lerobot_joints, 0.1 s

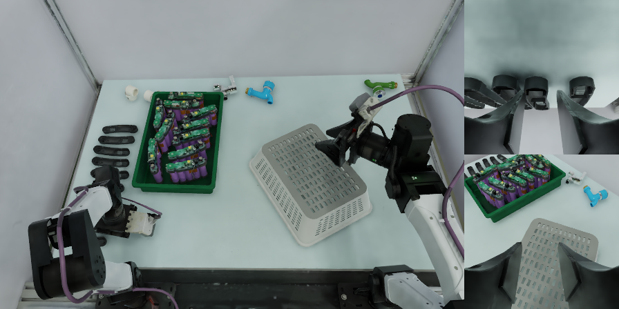R joints 3 58 47 -4 -46 -9, 302 -168 280, 63 76 -18, 77 -64 -1, 42. L joints 14 79 33 -38 -13 111, 195 427 22, 4 23 -97, -99 10 -2, 36. Camera -177 4 963, 54 6 -84, 2 -100 -6
{"right_j1.pos": 3.4, "right_j2.pos": 57.8, "right_j3.pos": 46.9, "right_j4.pos": -4.1, "right_j5.pos": -45.8, "right_j6.pos": -9.5, "right_grip.pos": 49, "left_j1.pos": 14.1, "left_j2.pos": 79.3, "left_j3.pos": 33.0, "left_j4.pos": -38.1, "left_j5.pos": -13.1, "left_j6.pos": 110.5, "left_grip.pos": 41}

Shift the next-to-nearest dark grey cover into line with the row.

{"right_j1.pos": 3.4, "right_j2.pos": 57.8, "right_j3.pos": 46.9, "right_j4.pos": -4.1, "right_j5.pos": -45.8, "right_j6.pos": -9.5, "right_grip.pos": 49, "left_j1.pos": 13.7, "left_j2.pos": 78.8, "left_j3.pos": 31.9, "left_j4.pos": -37.7, "left_j5.pos": -12.9, "left_j6.pos": 110.5, "left_grip.pos": 42}
